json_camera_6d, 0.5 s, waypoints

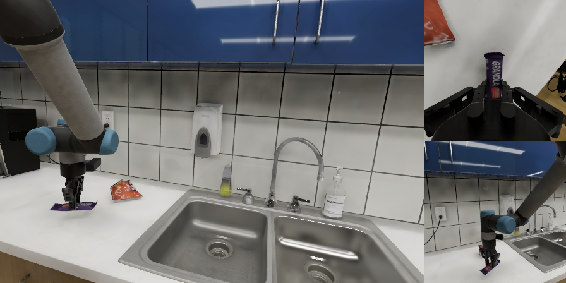R -495 221 744, -7 99 16, 24 17 -96, 28. Camera 435, 6 -98 -16
{"arm": {"position": [-0.495, 0.221, 0.744], "rotation": [0.968, 0.027, 0.251, 0.243, 0.168, -0.955], "gripper": 0.028}}

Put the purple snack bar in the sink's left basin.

{"arm": {"position": [-0.243, 0.239, 0.760], "rotation": [0.969, 0.026, 0.247, 0.239, 0.172, -0.956], "gripper": 0.000}}
